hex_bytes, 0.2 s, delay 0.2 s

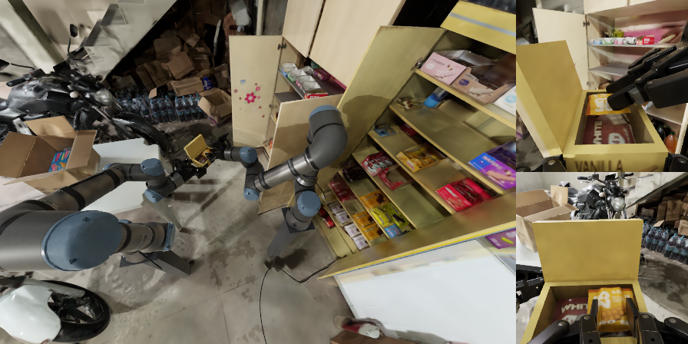R -205 750 678, -74 51 45, 51 -2 86, 34. L -243 783 634, 49 22 84, 87 0 -50, 79. Camera 1188, 8 80 60, 100 -10 0

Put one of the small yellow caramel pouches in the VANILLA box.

8008008008147FE7F57188008008008008008004D1
